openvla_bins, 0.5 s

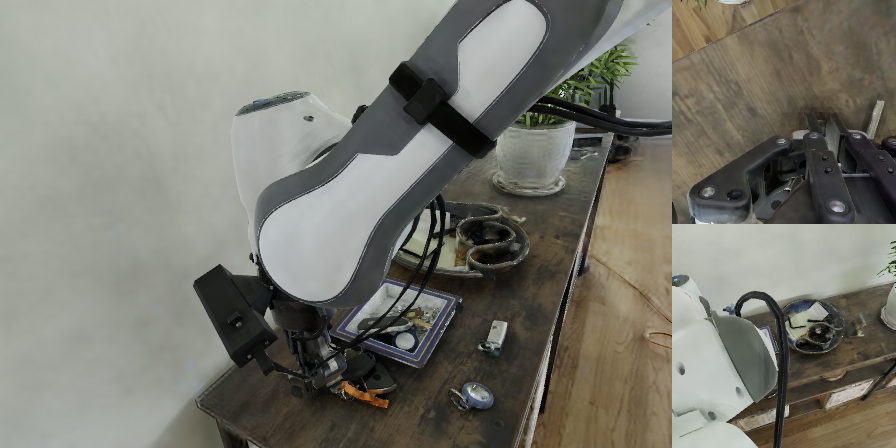R -27 200 520, 8 89 45, -51 -35 79, 12. Camera 427, -8 -89 -45

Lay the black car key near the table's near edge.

128 128 128 128 129 128 1
